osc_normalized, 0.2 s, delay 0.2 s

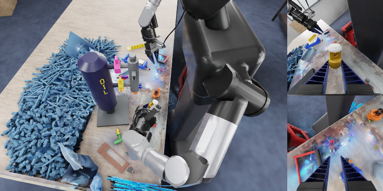R 153 -331 56, -31 44 -84, 74 67 8, 33. L 217 43 92, -37 -85 -36, -74 51 -44, 34. Camera 278 469 887, -3 -53 -85, -100 5 0

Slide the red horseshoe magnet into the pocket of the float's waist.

[-0.012, -0.005, -0.034, -0.043, 0.014, -0.002, 0.40, 0.000, 0.000, 0.000, 0.000, 0.000, 0.000, 1.00]
